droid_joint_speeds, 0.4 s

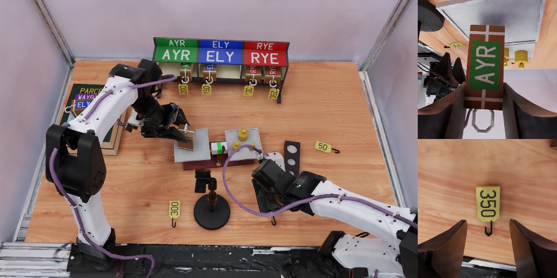R joints 51 67 35 -39 13 33, 154 -157 55, 40 10 -91, 26 -96 1, 52. L joints -17 107 93 -74 28 -97, 317 97 171, -11 -45 -88, 98 -18 -3, 37. Camera -164 16 965, 50 1 -86, 2 -100 0

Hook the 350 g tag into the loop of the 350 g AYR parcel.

[0.00, 0.00, 0.00, 0.00, 0.00, 0.00, 0.42, -0.02, 0.13, 0.51, -0.32, -0.43, 0.38, 0.74]
